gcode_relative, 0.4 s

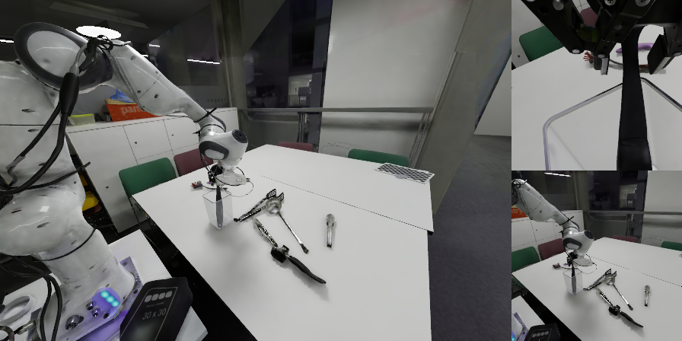R 509 88 180, -2 60 -80, 90 -34 -27, 45. Camera 107 -589 586, 65 64 -41, 68 -73 -6

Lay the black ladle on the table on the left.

G91 G1 X0.0 Y0.0 Z0.0 A0.0 B0.0 C0.0 S0.0
